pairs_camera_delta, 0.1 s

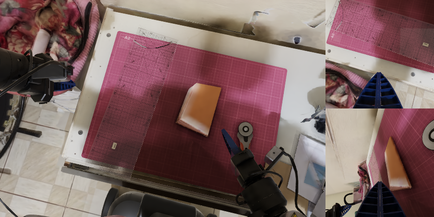R 176 74 793, -36 -77 53, 20 49 85, 0. L -256 -66 755, 48 10 87, 7 99 -15, 0. Camera 891, 1 -21 -98

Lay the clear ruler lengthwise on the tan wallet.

R: position x=-40 y=-21 z=+7 rotation rx=-10.4 ry=-7.8 rz=+1.2 | L: position x=+21 y=-19 z=+21 rotation rx=-1.0 ry=-3.4 rz=+11.2
